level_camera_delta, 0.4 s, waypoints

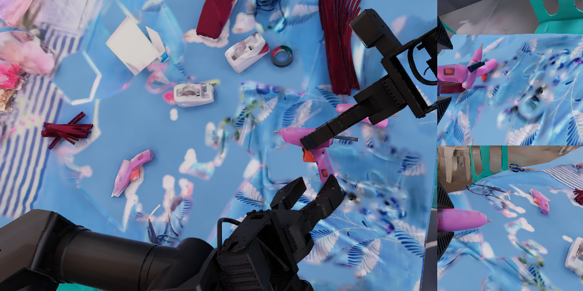R 18 645 168, -74 62 -25, 46 74 49, 28. L 19 639 84, 41 68 60, -87 50 3, 55. Camera 852, -24 94 25, 97 24 0

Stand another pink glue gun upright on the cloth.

R506495502500500500492 L473470473499498499503
